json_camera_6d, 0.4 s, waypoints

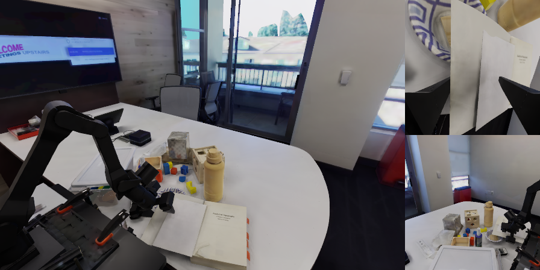R -153 307 706, 50 69 53, 86 -34 -37, 86. Camera 648, -1 -90 -43
{"arm": {"position": [-0.153, 0.307, 0.706], "rotation": [0.075, -0.640, 0.765, 0.864, -0.341, -0.369], "gripper": 0.086}}

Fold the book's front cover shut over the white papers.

{"arm": {"position": [-0.150, 0.285, 0.691], "rotation": [0.073, -0.640, 0.765, 0.864, -0.343, -0.369], "gripper": 0.086}}
